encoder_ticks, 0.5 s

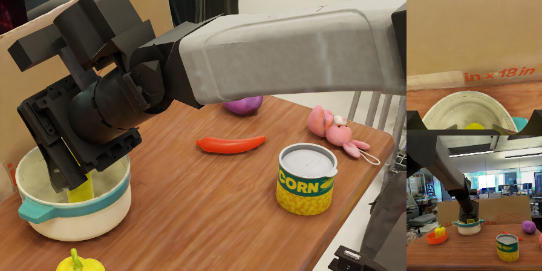R joints -1 147 124 -18 0 0, 644 -9 41, 76 -1 -66, -2 -100 0, 50. Camera 198 367 494, 48 -66 -58, -81 -58 0
2039,3717,3458,1841,2050,2051,50

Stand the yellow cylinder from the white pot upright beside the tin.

2039,3717,3462,1841,2050,2050,48
